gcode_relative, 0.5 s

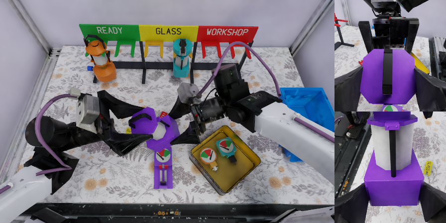R 249 -3 201, -23 94 -24, 97 23 -5, 68. L 236 63 271, 25 -95 17, -97 -25 3, 72. Camera 14 7 708, 50 0 -87, 1 -100 1

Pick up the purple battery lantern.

T1 G91 G1 X0.1 Y-0.1 Z-0.4 A0.3 B-0.5 C0.1 S27.7
T2 G91 G1 X0.0 Y-0.2 Z-0.4 A0.0 B-0.2 C0.0 S96.8
